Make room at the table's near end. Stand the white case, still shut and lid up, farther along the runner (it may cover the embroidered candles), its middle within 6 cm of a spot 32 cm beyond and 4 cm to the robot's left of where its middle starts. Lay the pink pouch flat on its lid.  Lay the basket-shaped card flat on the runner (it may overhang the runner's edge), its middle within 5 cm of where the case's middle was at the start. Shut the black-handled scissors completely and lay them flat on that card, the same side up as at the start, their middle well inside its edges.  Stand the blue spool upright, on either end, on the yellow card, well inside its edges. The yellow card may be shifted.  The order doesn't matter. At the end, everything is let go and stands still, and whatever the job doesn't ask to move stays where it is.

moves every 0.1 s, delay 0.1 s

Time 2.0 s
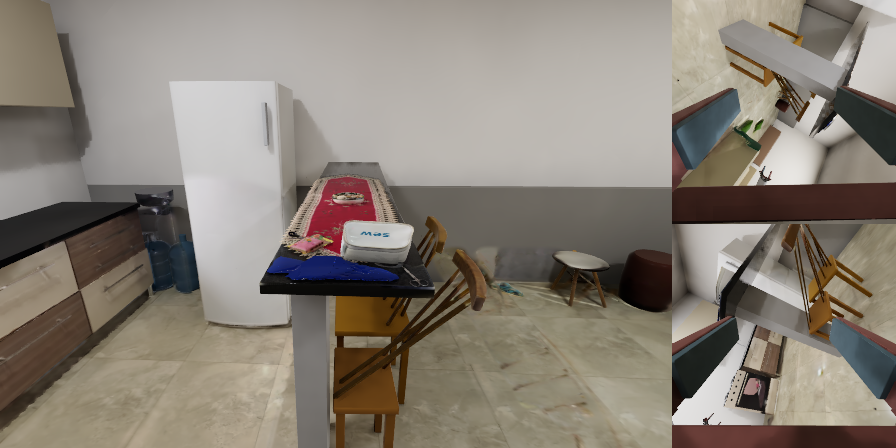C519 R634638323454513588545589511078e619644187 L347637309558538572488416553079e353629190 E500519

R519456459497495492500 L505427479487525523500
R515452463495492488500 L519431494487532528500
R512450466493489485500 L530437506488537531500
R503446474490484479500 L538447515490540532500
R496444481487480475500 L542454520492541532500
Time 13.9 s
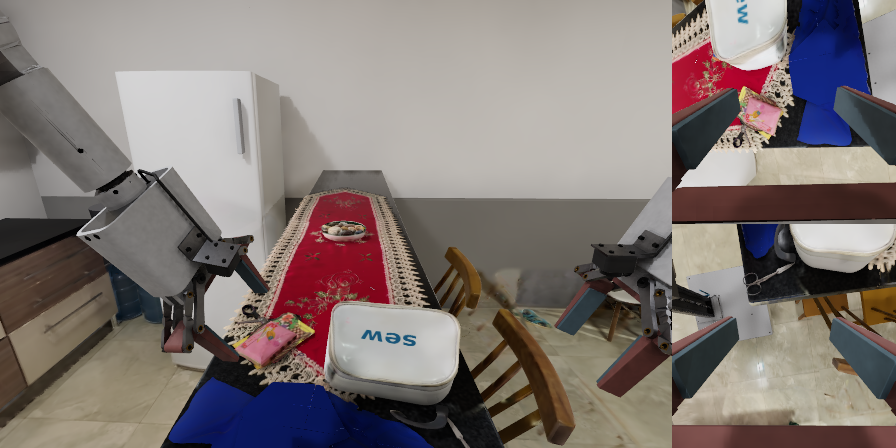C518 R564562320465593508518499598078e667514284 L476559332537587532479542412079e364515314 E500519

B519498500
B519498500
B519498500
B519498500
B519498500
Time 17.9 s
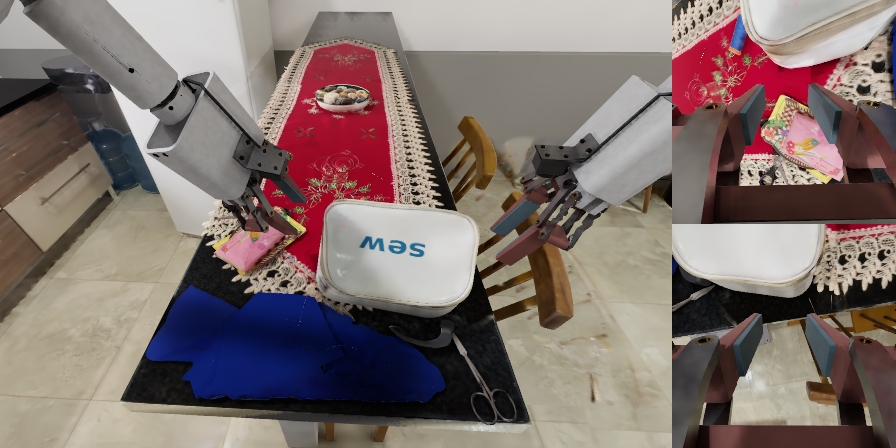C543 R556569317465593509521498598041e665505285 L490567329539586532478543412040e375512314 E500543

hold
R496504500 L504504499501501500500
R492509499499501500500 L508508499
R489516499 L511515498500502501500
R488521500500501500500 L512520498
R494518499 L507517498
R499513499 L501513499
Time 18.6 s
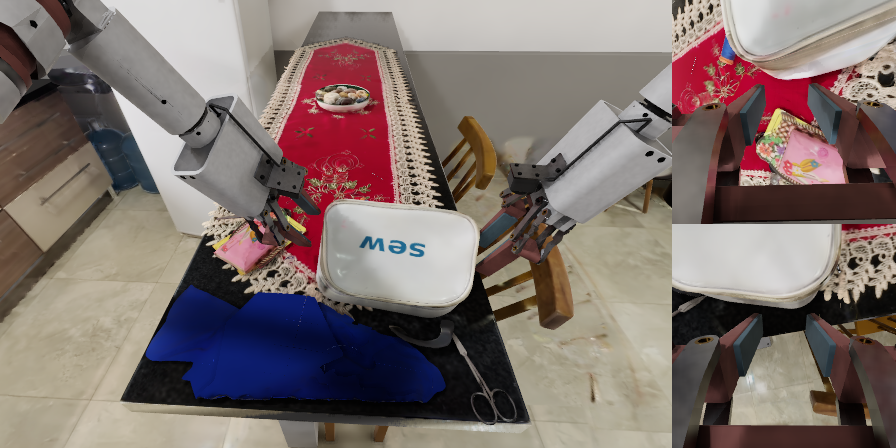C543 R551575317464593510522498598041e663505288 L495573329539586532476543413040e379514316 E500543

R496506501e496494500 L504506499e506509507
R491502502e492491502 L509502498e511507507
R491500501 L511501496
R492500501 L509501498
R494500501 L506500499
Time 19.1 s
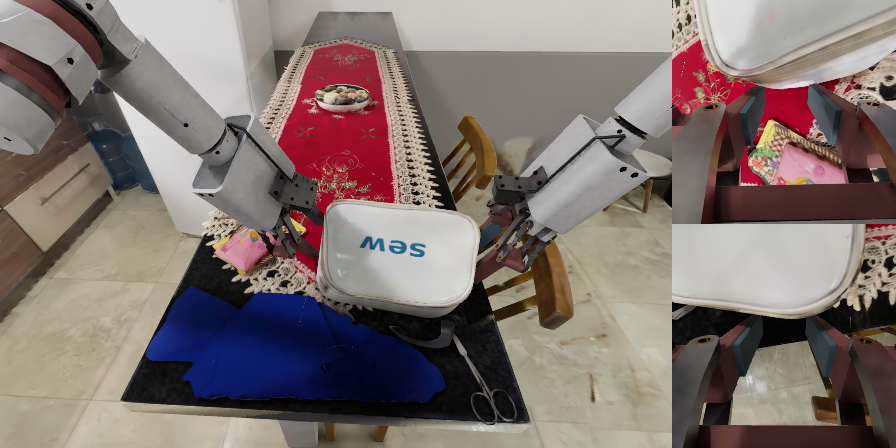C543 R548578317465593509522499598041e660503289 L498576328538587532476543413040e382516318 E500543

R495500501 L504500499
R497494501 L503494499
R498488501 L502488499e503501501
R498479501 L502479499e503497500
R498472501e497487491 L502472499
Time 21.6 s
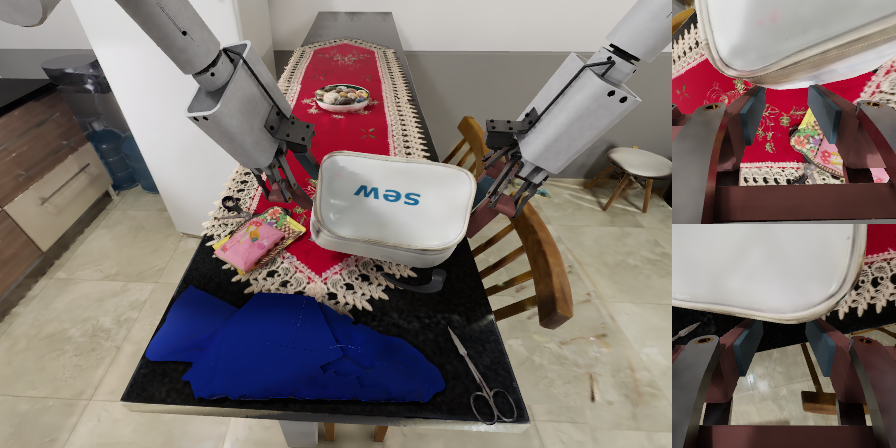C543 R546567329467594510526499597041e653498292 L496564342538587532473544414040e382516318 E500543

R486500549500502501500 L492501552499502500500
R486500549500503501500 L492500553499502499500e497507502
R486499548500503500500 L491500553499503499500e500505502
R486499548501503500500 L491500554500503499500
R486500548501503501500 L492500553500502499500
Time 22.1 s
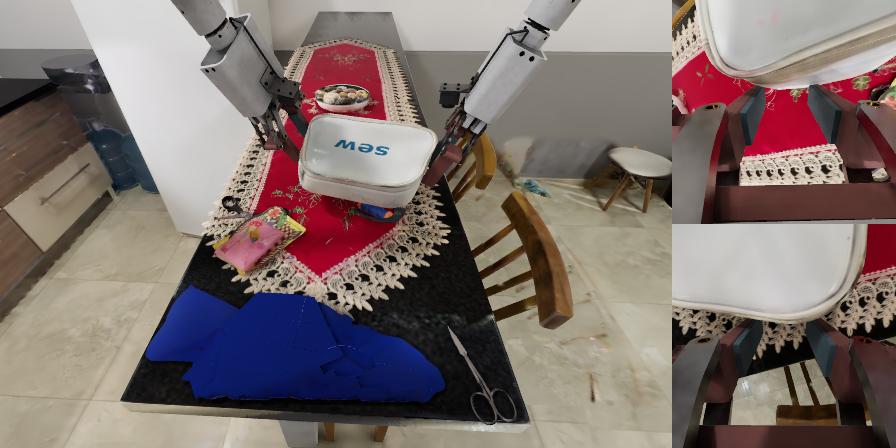C543 R540566355467594512531499595041e640500304 L491564370540587530469543416040e381522320 E500543

R486500548500503501500 L492501552499502500500
R486500548 L492501552499503500500
R486500548500503500500 L493501553
R485500548500503500500 L493501553500503500500
R485503546500503500500 L493504550500503500500
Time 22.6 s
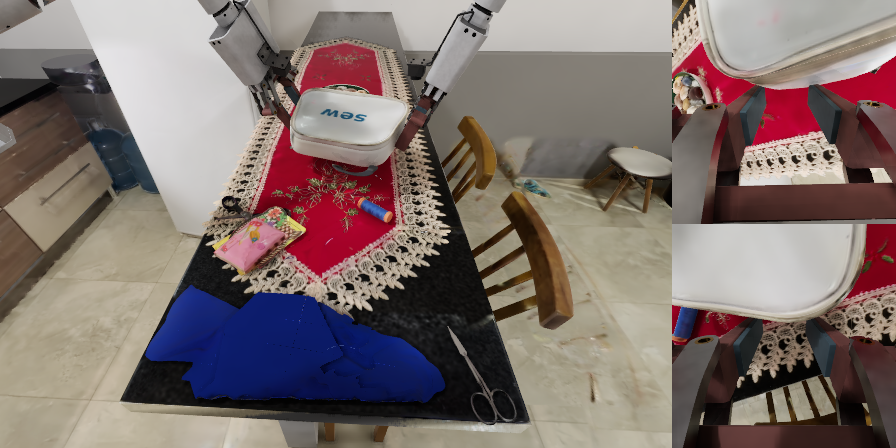C543 R533566381468594514536499593041e624505314 L485564399542587527465543417040e390525324 E500543

R486506545500503500500 L494506548500503499500e540501506
R491517527 L498518529
R494528511 L500528511
R498523503 L501525502
R498516501 L501516500
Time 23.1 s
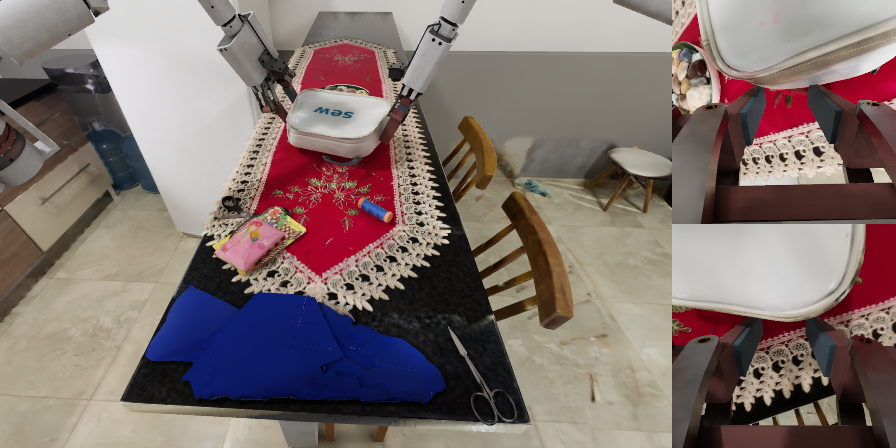C543 R530574396469594515538498592041e611511321 L482572415542587526463543418040e400529327 E500543

R499510501 L501511499
R499507500 L502509498
R499503500 L502504498
hold
R501500500 L499500500
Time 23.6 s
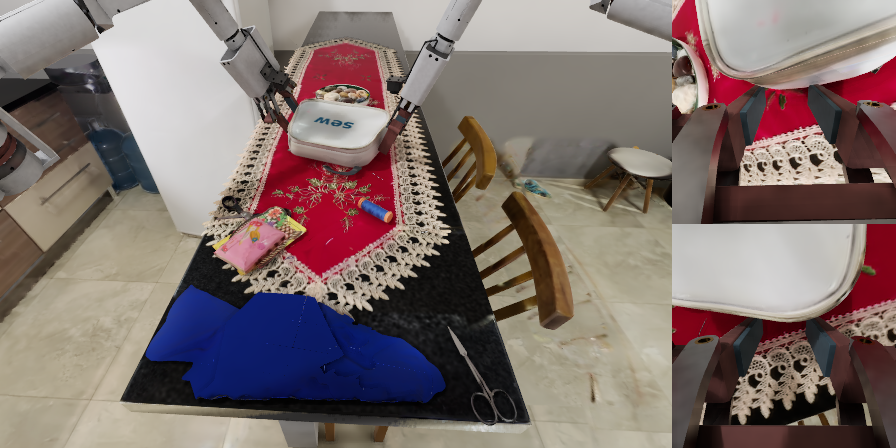C543 R530578396469594515539499592041e613513321 L482576415543587527463543418040e398532327 E500543

R503499499 L497500501
R507499497 L494501502
R510500496 L490500504
R510500497 L491500504
R508500498 L493501502
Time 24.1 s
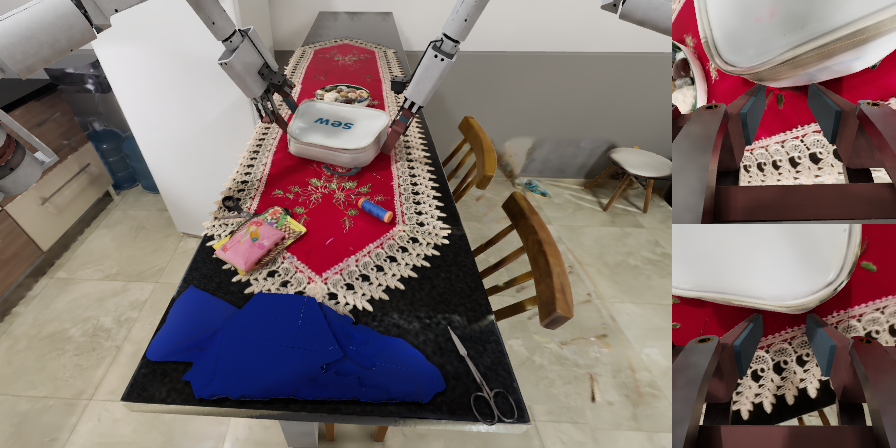C543 R531577394467593515539499592041e616512320 L481576415544586525461544419040e398532327 E500543

R504500499 L497501501
hold
hold
hold
R503487499 L497486501
R506474498 L494472502
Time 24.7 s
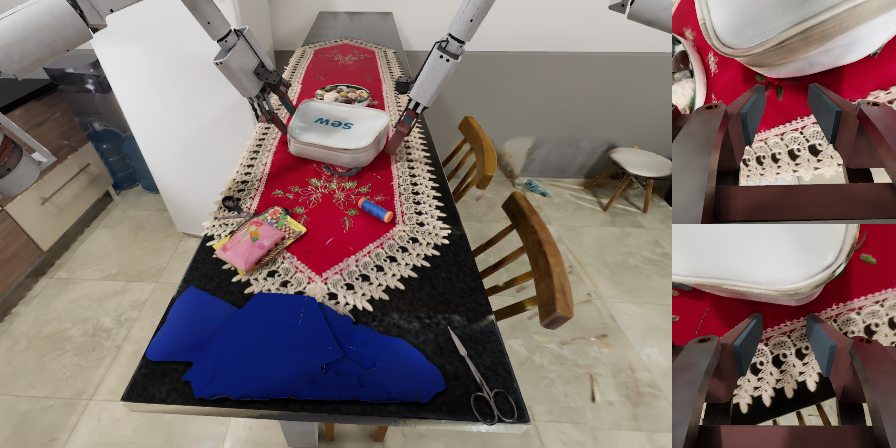C543 R533577394467593515538499592041e618511319 L479576416543587525461543419040e397531327 E500543

R507457494 L491457496499498500500
R508447489 L489450489499496500500
R498461470501497503500 L493468470496485497507
R489480453501494504500 L497491452493474495507
R487494446501493504500 L495504443493474496511
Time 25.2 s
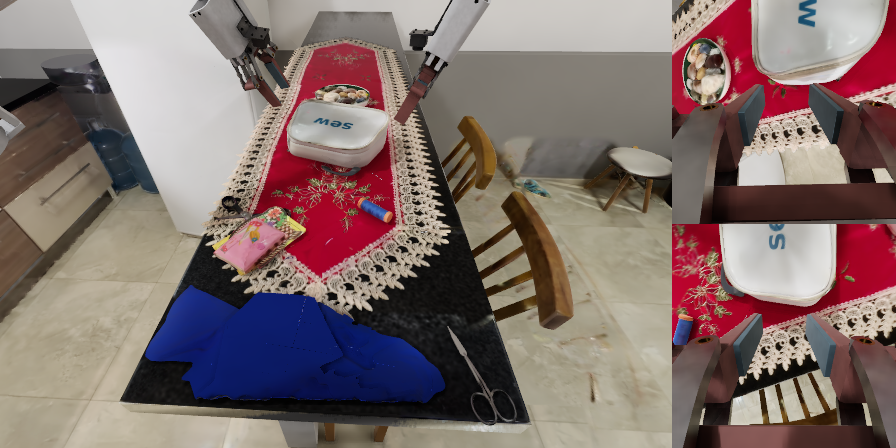C543 R534558384465592514536499593041e621503314 L476558406542586527478539411043e392522323 E500543

R484501445502494504500 L495508440493474496507
R484503444501494503500 L497509439492474496510
R483503443501493503500 L497509440492475496507
R483504444501493504500 L498508440493475496510e479477480
R484504444501493504500 L498508440493474496507e485473479
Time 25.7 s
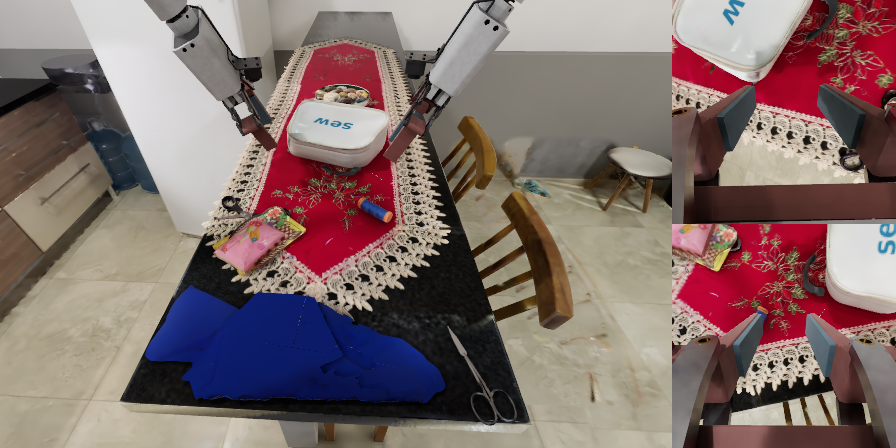C543 R525559354457589511525500597041e635500307 L475563374534588533529523407058e372517315 E500543

R483504444501493504500 L497508440493474496510
R483504444501494504500 L498509440493474496507
R483504444501494503495 L498508440493474496510
R483504444501493503495 L499508440492474496507
R486503455501494503500 L499507451494479497508
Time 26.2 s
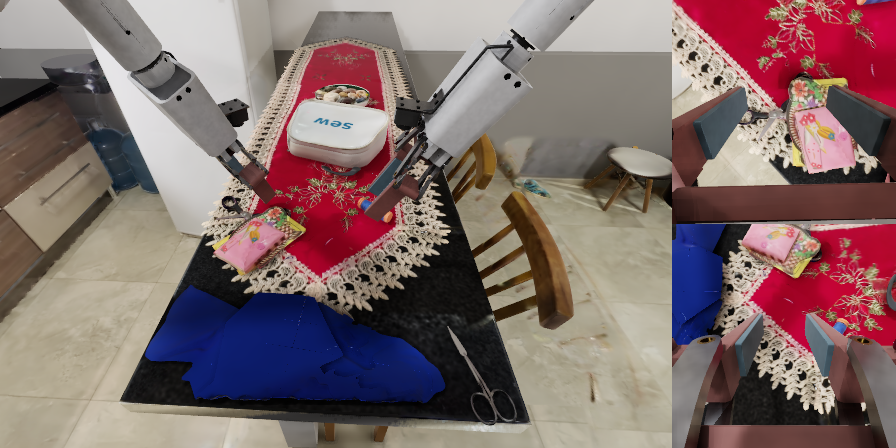C543 R515561324449586507513499599038e640498302 L474568342524591534574506433071e369505306 E500543

R490502466501496502500 L500505463496485498505
R495501483 L500502481498493499500
R499500496 L500500496
hold
hold
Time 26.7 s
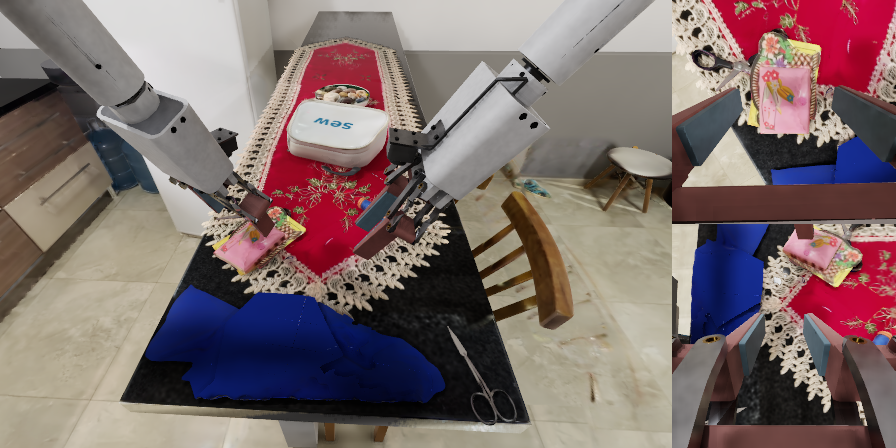C543 R512562313447585505508499600036e641496300 L474570329520592533585501447077e371498303 E500543

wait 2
L500507500
L500515500
L499523500
L499528500500499499500
L499521500
L499513500e500513509
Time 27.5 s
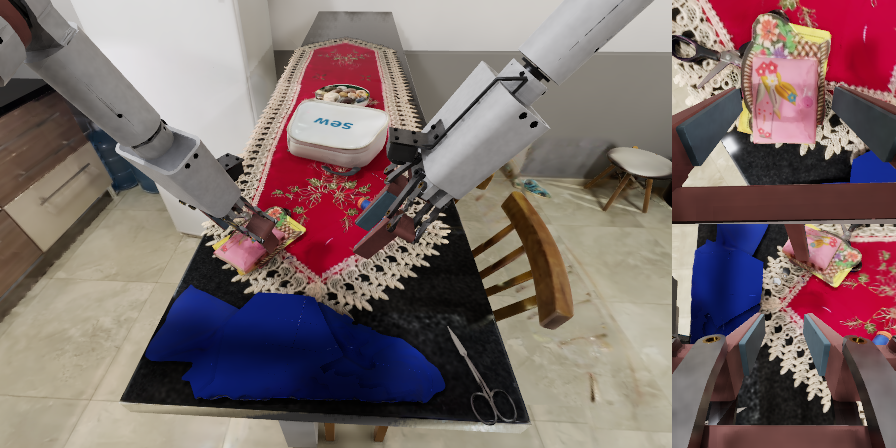C543 R512562313447585505508499600036e641496300 L474579329520592533585500448077e370502305 E500543

L500506500500500500485e501513509
L500503499500501500485
L500500500500500500473
L500499500500500500483
L500500500500500500486e501508506
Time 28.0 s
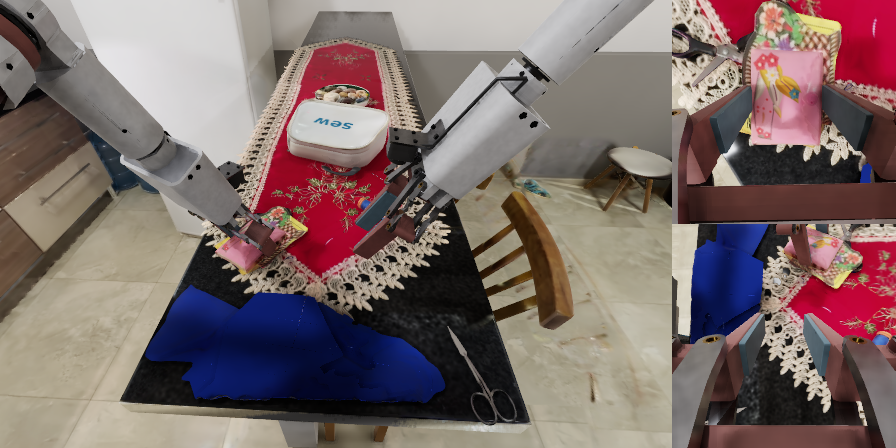C543 R512562313447585505508499600036e641496300 L474581329521592534585500448061e370505307 E500543

L500501500500500500486e502510507
L501494499500500500486
L500484500
L500474500
L500466501
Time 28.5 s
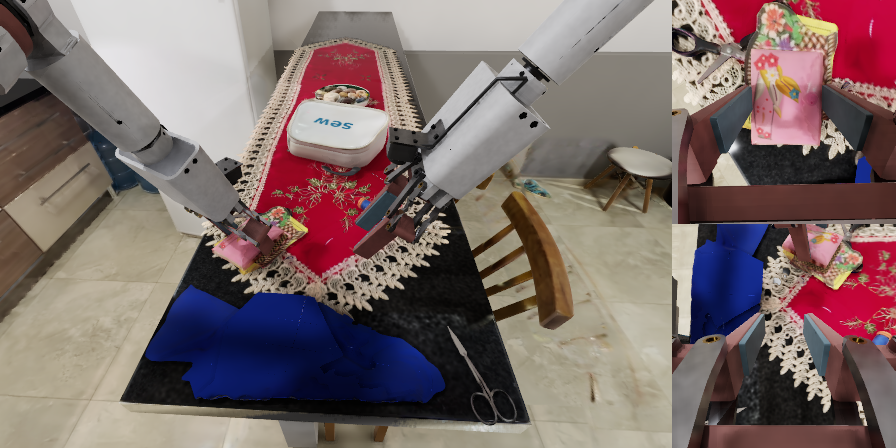C543 R512562313447585505508499600036e641496300 L473578329520592533585500448061e370506308 E500543

L500471501e502496498
L501479500e502500501
L501490500
L500497500
hold
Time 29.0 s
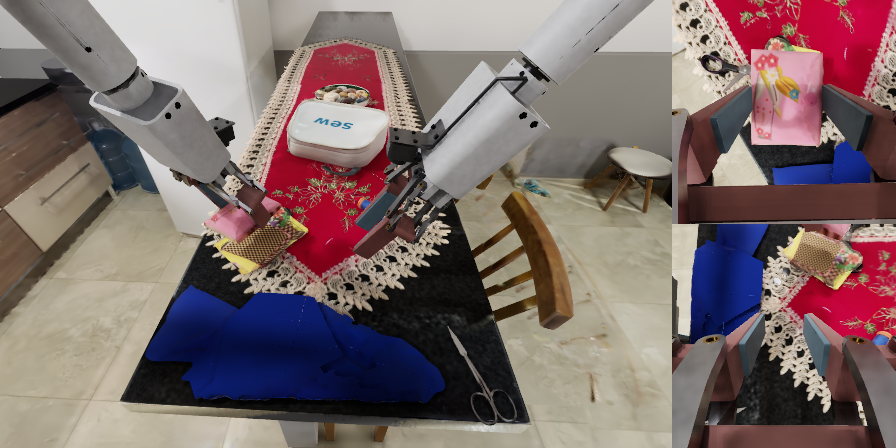C543 R512562313447585505508499600036e641496300 L474567329520592534585500448061e371502306 E500543

hold
L503492510
L508484520
L514475532
L518469540
L520473546
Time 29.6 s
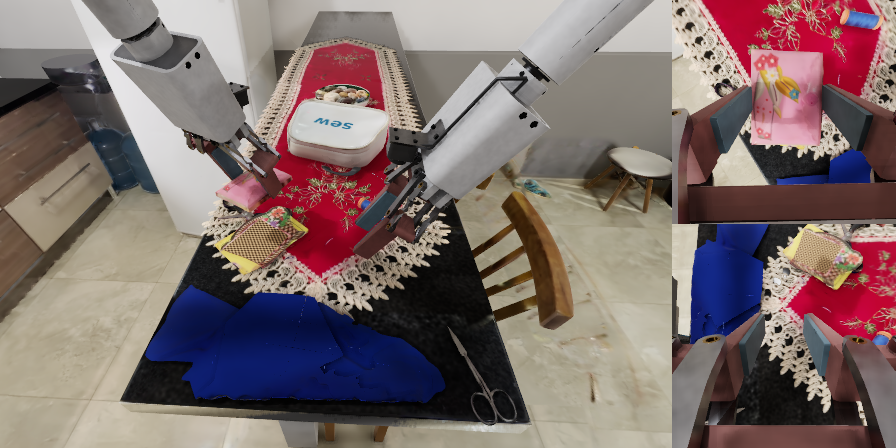C543 R512562313447585505508499600036e641496300 L478559339521592533585500447061e377501308 E500543

L522480549
L523494551502499499490
L524505551503498499490e527503510
L523511551503499499490e529505510
L522511552503499499490
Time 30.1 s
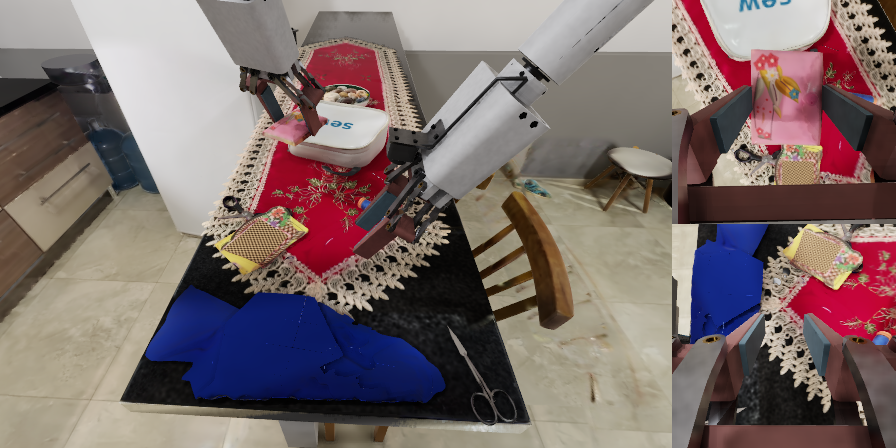C543 R512562313447585505508499600036e641496300 L490552366522590537586501448061e392500312 E500543

L522513552502498499490
L524512552503499499490
L521516546503499500490
L518520539502499500490
L512520522
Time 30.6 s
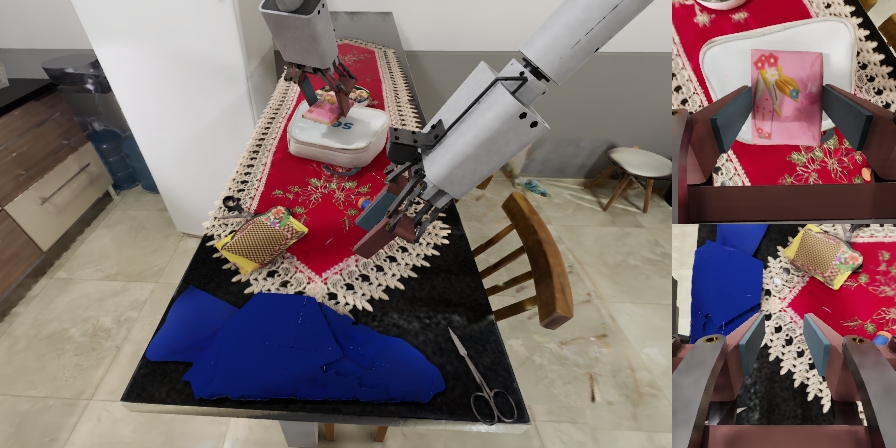C543 R512562313447585505508499600036e641496300 L502558393523587544587502450061e407506318 E500543

L504520508
L501517502
L500513499
L500508498499500500514
L500504499499500500507
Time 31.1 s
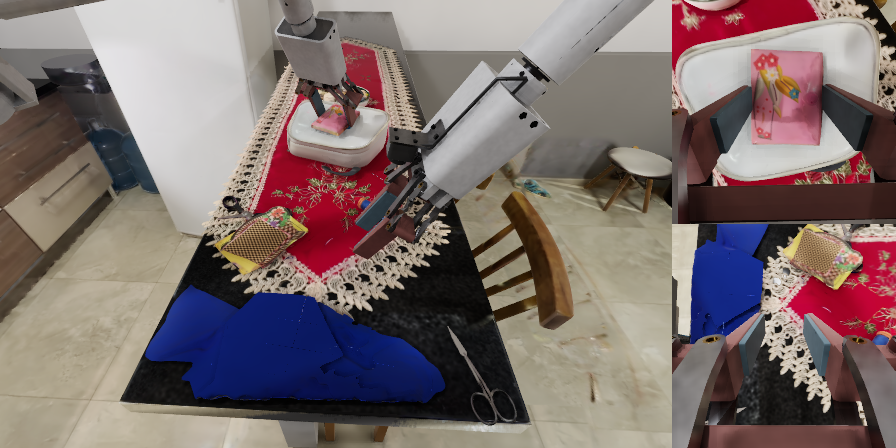C543 R512562313447585505508499600036e641496300 L504565398523587544587503450061e411510321 E500543

L500502499499500500512
L500501499500500500505
L500502499
L500502499
hold
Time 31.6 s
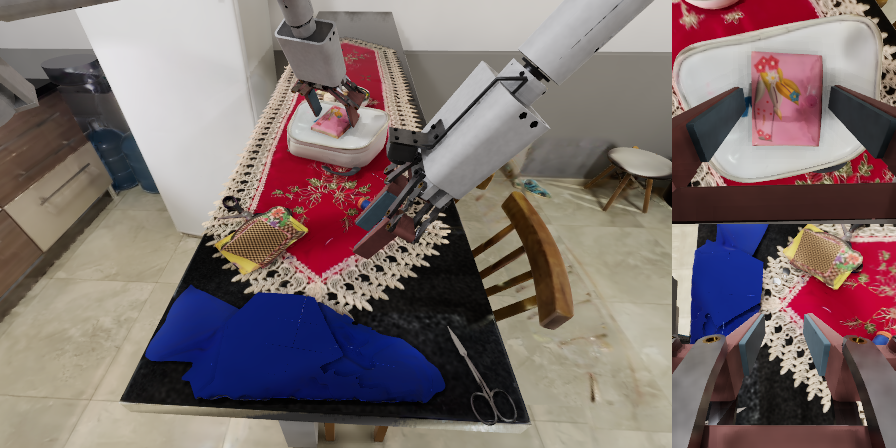C543 R512562313447585505508499600036e641496300 L504566398523587544587503450073e410510321 E500543

hold
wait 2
L499487499
L498474498
L489470482
L480472465
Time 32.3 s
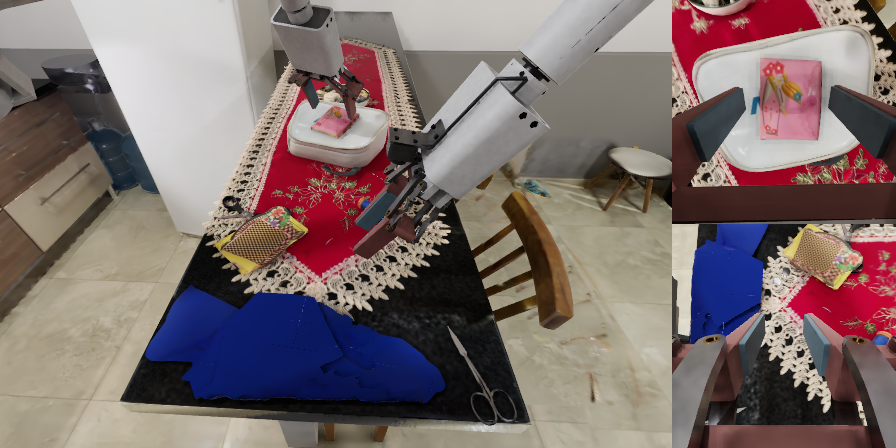C543 R512562313447585505508499600036e641496300 L502560396522587544587503450073e409508319 E500543

L473485456
L471497452
L469501450
L469502450
L470501450
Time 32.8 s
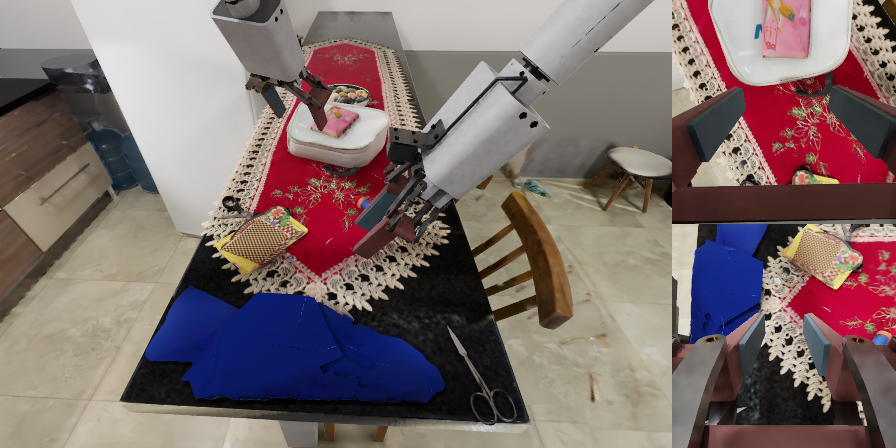C543 R512562313447585505508499600036e641496300 L488556372522587544587503451073e389502313 E500543

L471503450e462491479
L476508448497503501483e469493481
L480512447495507503483
L487518447494510504461
L491523446492512505472
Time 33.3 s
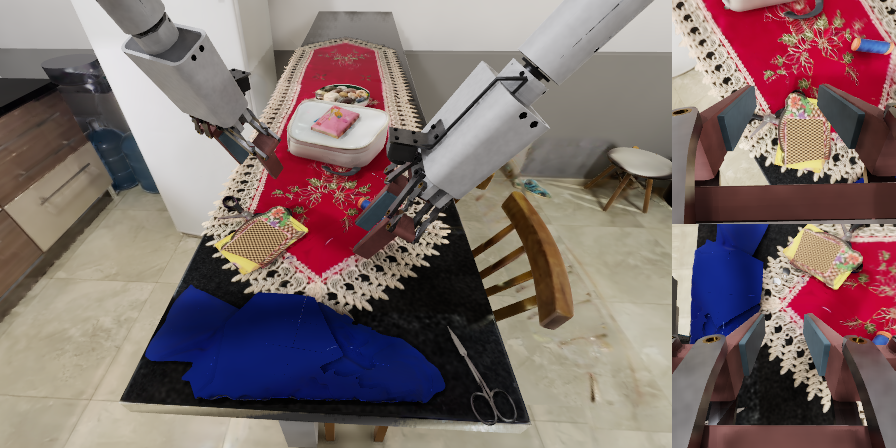C543 R512562313447585505508499600036e640496301 L476560344523590538583502445051e373500305 E500543

R490503507500501500500 L494525447491513505460
R480505514500503500500 L494526448491513505476
R467508522500504500500 L496521469495507503483
R457509529500505500500 L499515490
R454511531500506499500 L500510498
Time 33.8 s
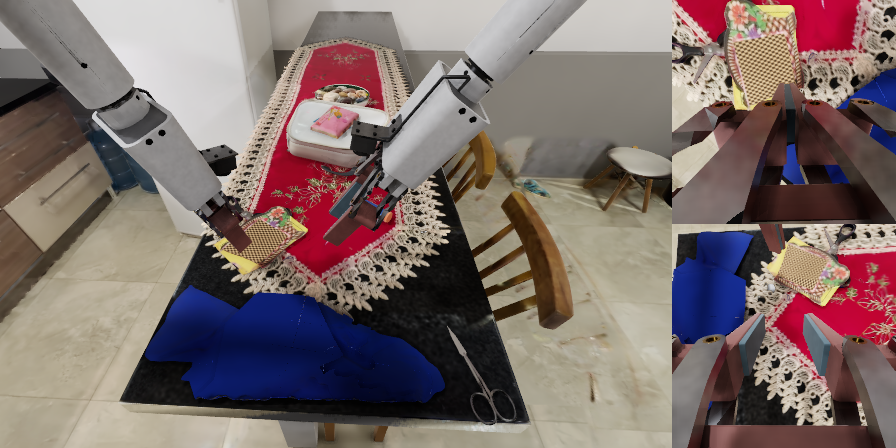C543 R501564321447584508513499599036e630495305 L474572320521595522571500430000e370503306 E500543

R454511531500506499500 L500508499
R453512530500506500500 L500504500
R454514530500506500500
R473514517500503499500 Le500507505
R490514504 Le500509506
